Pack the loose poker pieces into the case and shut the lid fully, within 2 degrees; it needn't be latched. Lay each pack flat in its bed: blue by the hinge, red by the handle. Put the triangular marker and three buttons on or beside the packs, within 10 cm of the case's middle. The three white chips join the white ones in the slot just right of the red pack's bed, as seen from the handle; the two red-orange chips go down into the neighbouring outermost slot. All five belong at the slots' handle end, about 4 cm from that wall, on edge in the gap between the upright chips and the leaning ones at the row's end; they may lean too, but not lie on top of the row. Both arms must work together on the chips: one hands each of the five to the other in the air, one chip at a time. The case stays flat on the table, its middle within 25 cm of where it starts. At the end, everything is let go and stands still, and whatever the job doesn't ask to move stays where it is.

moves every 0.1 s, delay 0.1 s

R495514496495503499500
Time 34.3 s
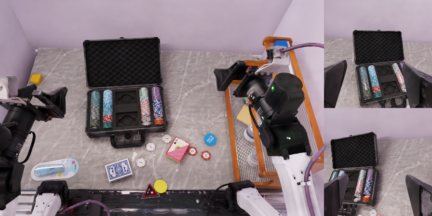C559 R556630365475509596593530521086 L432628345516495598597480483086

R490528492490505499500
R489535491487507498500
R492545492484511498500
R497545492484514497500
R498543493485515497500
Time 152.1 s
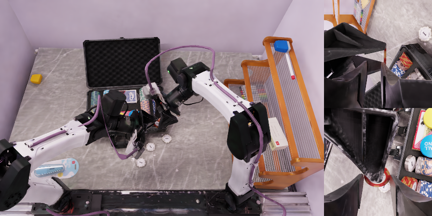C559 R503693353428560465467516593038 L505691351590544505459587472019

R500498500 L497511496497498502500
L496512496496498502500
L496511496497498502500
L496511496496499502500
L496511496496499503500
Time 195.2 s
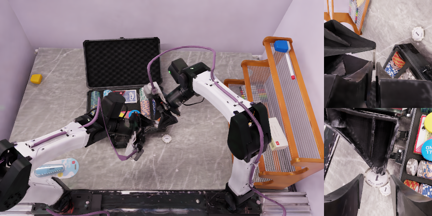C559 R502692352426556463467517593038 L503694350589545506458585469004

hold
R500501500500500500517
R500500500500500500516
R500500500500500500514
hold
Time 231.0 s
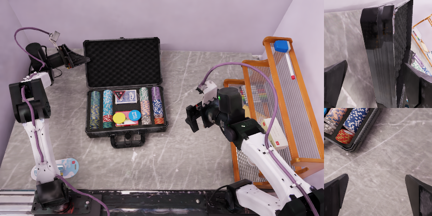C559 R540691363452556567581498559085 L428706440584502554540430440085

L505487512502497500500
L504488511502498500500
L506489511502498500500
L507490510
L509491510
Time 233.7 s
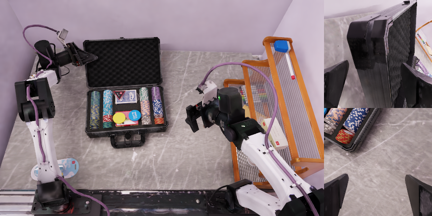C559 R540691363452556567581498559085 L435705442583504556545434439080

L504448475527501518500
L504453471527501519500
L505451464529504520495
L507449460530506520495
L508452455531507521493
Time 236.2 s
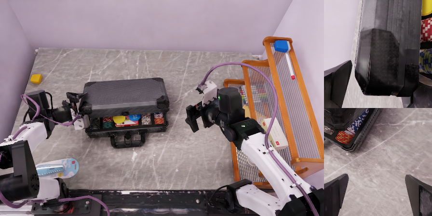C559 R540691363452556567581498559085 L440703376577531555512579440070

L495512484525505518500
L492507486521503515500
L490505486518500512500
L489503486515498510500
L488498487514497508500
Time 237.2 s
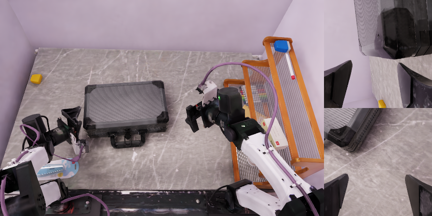C559 R540691363452556567581498559085 L432708367565531570491594467070

L482495481497490498516
L479493484495489497516
L485497487494492496513
L492498492496496497500
L499503494496499497500
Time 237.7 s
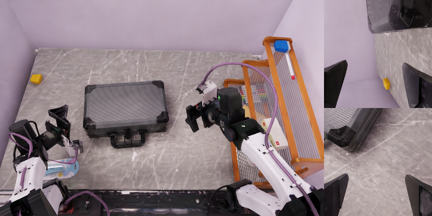C559 R540691363452556567581498559085 L424702363554530578493595468085

L501505495497500497500
L500503496
L500501498
L500500498
L502499498
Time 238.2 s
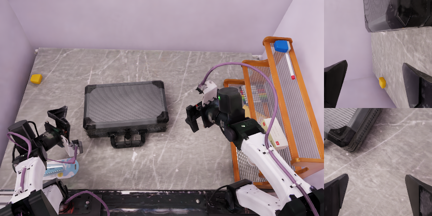C559 R540691363452556567581498559085 L423703362554532578495593465085

L502499498
L503499499
L503499499
L503499499
L502499499
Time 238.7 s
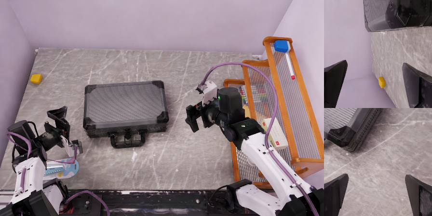C559 R540691363452556567581498559085 L423703362554532578496593465085

hold
hold
hold
hold
hold
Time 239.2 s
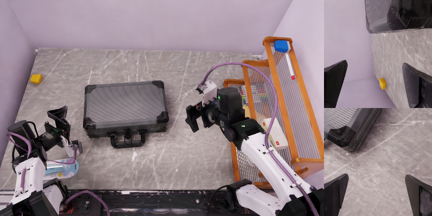C559 R540691363452556567581498559085 L424702361555531578496594465085

hold
hold
hold
hold
hold
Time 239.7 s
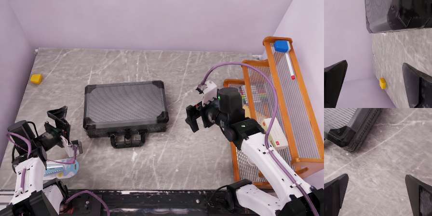C559 R540691363452556567581498559085 L424702361555531578496594465085

hold
hold
hold
hold
hold
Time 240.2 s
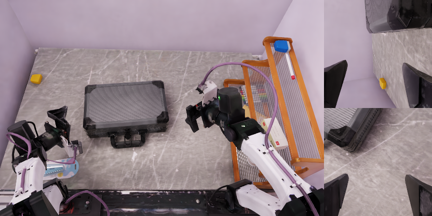C559 R540691363452556567581498559085 L424702361555531578496594466085

done
